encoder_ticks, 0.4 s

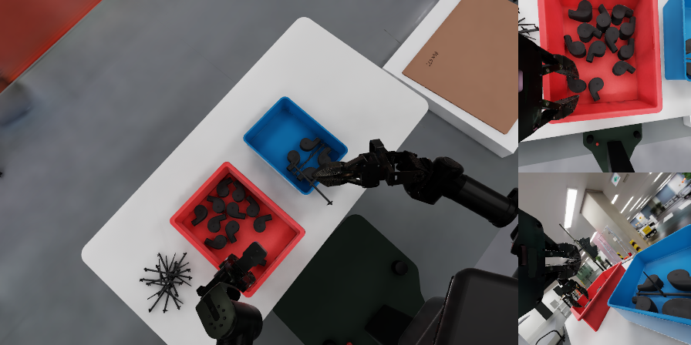R joints 20 -28 -4 -117 -163 22 -30, 425 -130 220, 69 71 -11, -54 41 -74, 4. L joints -67 55 -86 -110 9 45 -58, 415 197 49, -2 -21 -98, -100 7 1, 45. Camera 401 112 1098, 16 -16 -97, -75 -66 -2
2280,1731,2008,713,190,2301,1707,4,1289,2672,1066,802,2148,2562,1385,45

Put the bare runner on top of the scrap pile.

2215,1787,2083,665,452,2199,1723,0,1209,2671,1119,734,2197,2666,1313,44
